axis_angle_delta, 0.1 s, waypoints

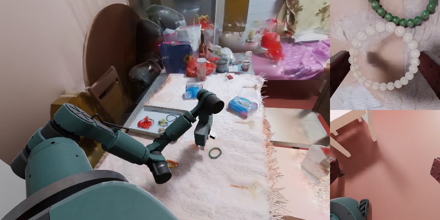R 353 -413 39, 64 1 -77, -1 -100 -3, 86. L 578 369 39, 0 0 -100, -91 -41 0, 61. Base. Head 52 42. Camera 189 40 668, 42 67 -62, 76 -63 -16

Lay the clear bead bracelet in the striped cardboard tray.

right position: 0.0 0.0 0.0
left position: 0.0 3.3 6.7; rotation: -0.01 -0.02 1.00 8.8; gripper: 2.1
base: 0.0 0.0 0.0
head: -0.3 0.0
